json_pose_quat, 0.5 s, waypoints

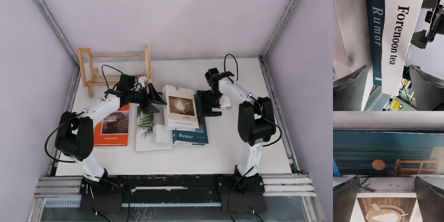R 346 -143 90, -2 21 -98, -100 -8 0, 81. L 334 45 150, 21 -80 -56, 9 -56 83, 62. Camera -139 -19 965, 48 3 -88, 0 -100 -4
{"right": {"position": [0.346, -0.143, 0.090], "rotation": [0.073, -0.729, 0.675, 0.080], "gripper": 0.081}, "left": {"position": [0.334, 0.045, 0.150], "rotation": [0.462, 0.879, 0.092, 0.073], "gripper": 0.062}}

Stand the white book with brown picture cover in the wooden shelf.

{"right": {"position": [0.346, -0.144, 0.087], "rotation": [0.070, -0.732, 0.672, 0.082]}, "left": {"position": [0.351, 0.044, 0.154], "rotation": [0.451, 0.881, 0.091, 0.108], "gripper": 0.063}}
